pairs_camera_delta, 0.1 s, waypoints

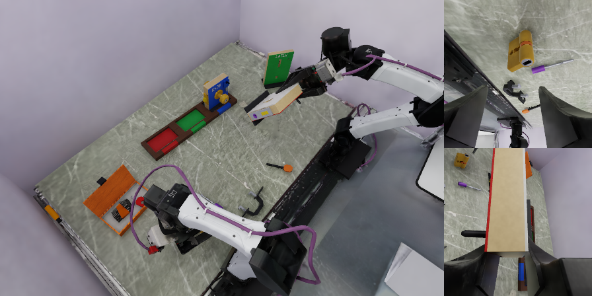R 181 -153 826, -81 58 -12, -54 -81 -23, 30. L -59 228 833, 5 50 86, -54 -72 45, 68. Camera 939, 0 -54 -84

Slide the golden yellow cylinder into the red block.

R: position x=+0 y=+0 z=+0 rotation rx=+0.1 ry=+0.1 rz=+0.1 grip=-30 | L: position x=-4 y=+2 z=+9 rotation rx=+3.1 ry=-8.5 rz=-16.3 grip=+1
